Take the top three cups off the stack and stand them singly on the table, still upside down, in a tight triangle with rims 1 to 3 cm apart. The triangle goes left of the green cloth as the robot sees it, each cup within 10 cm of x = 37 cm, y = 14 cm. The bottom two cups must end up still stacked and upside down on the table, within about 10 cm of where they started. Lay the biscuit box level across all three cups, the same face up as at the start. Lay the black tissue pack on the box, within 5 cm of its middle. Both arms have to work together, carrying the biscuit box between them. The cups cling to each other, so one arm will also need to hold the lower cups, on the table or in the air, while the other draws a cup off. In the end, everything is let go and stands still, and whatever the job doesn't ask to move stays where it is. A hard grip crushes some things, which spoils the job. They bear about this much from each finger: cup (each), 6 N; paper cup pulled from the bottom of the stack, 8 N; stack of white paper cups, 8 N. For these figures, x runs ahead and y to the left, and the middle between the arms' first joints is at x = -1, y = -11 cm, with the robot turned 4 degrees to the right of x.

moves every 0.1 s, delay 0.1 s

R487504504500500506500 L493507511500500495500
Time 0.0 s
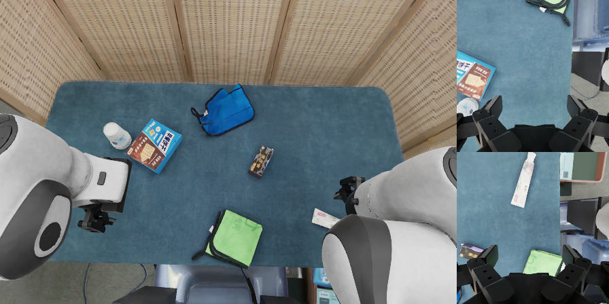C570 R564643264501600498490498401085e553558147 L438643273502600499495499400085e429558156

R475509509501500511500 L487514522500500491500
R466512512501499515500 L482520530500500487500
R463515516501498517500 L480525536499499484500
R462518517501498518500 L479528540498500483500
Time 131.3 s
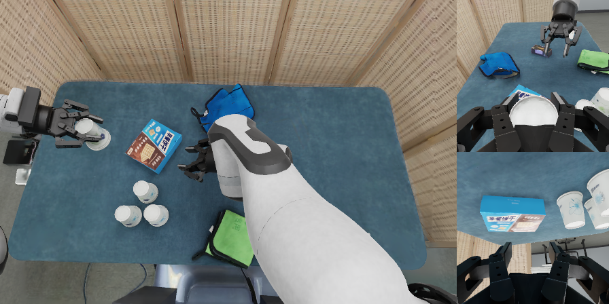C570 R469679312422559523467493406050e536562218 L411661326586550505504503400045e413568238

R484512511497504490500 L470536505496504500500
R485516512496505489500 L473541505496504500500
R485520514495506487500 L473546505497504499500
R485519512496504490500 L478538503497504499500
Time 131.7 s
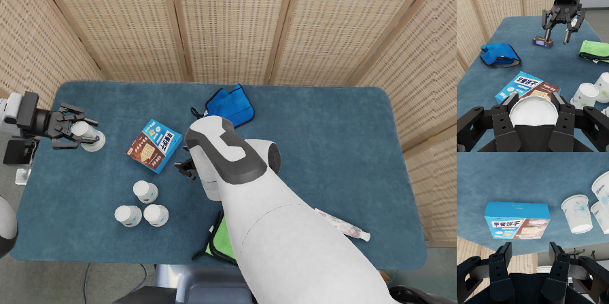C570 R467680314431568525461495408050e533562217 L403670328586551504503503400045e409575245

R484520512496504490500 L482542503497504499500
R485522512496505489500 L486544503497504498500
R486524513496506488500 L488547503498504498500
R486522511496505490500 L489541503498503498500
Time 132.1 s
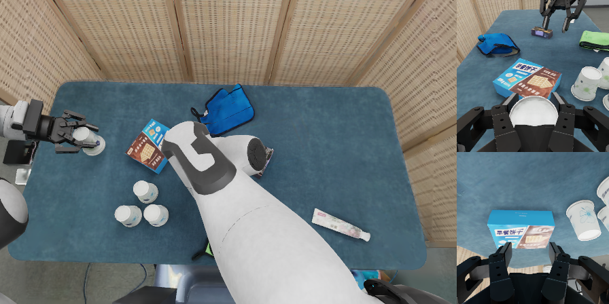C570 R465683316440576526456496410050e529564218 L399681329586551503502502400045e406582250

R486521510497504491500 L491540503498502499500
R489520510497504491500 L492535504
R492519510497504492500 L493532505
R493518510498503493500 L494528505
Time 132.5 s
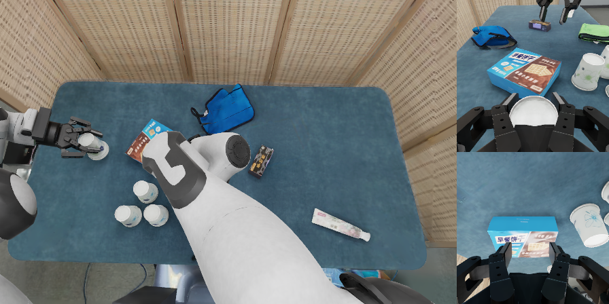C570 R462686317448581526452498412050e526566219 L397690329586551501500501400045e404588253

R493517509498503494500 L495525505
R494516509498502495500 L495523504
R494515508498502495500 L495521504
R494515508499502495500 L495519504
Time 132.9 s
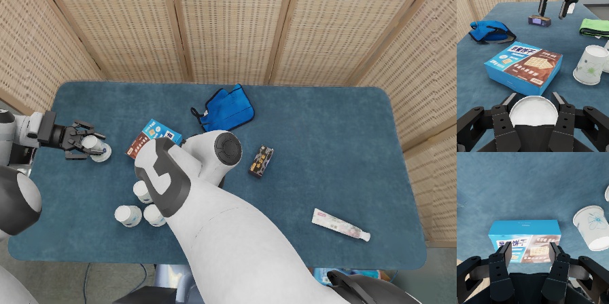C570 R461687317452584526450499413050e523567219 L397695329586551500500500400045e403591255

R495515507499502495500 L495519504
R494515507499502496500 L495519504
R495514506499501496500 L495517504
R495513506499501497500 L495514503
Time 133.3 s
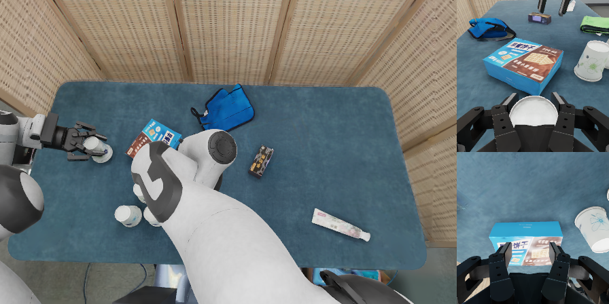C570 R461688318455586526449499414050e522568219 L397698329586551500500500400045e402593256

R496512506 L495511503
R496512506 L496509503
R497511505 L496509503
R497508504 L496509503
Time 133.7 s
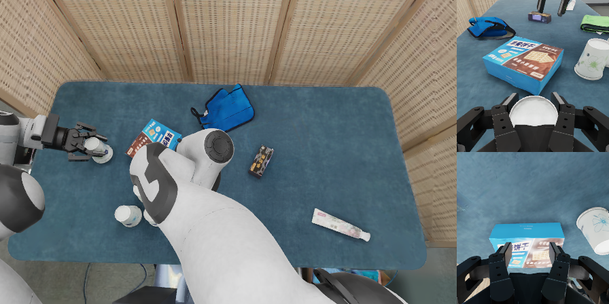C570 R460690319457586526448500414050e520569220 L397699329586551500500500400045e402594256

R498504502 L496509503
L497507502
R500498500 L499504501
R501497499
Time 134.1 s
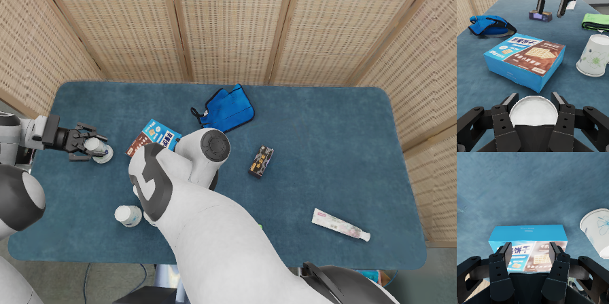C570 R460692320458587526448500415050e519571221 L396702330586551500500501400045e401596257

R501498498 L501497499
R501498498 L501497499
R501498497 L501498498
R501498497 L501498498
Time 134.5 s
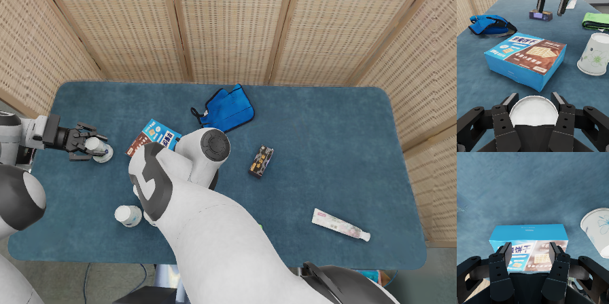C570 R460692320458587526448500415050e519571221 L396702330586551500500501400045e400596257

R501498497 L501498497
R501498497 L501498497
R501498497 L501498498
R501498497 L501498498
R501499497 L500499498
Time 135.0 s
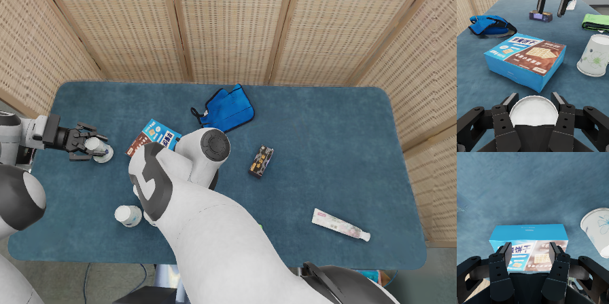C570 R460692320458587526448500415050e519571221 L396702330587550500500500400045e400596257

R501499497 L500499498
R501499497
R500500498
hold
